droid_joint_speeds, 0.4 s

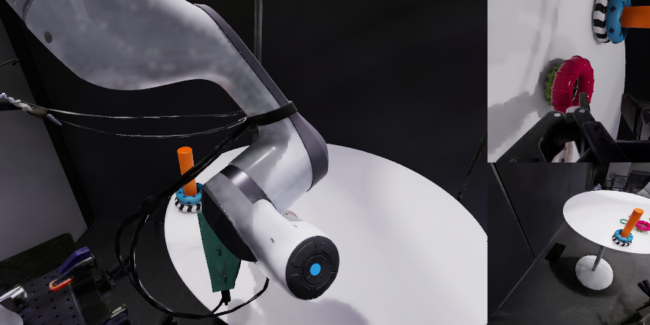R joints -35 25 -4 -124 65 108 -59, 493 -149 94, 37 77 -51, 21 47 86, 39. Camera 190 -492 494, 60 64 -48, 72 -69 -2

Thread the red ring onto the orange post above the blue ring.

[0.00, 0.14, 0.00, 0.09, 0.02, 0.03, -0.05, 0.57]
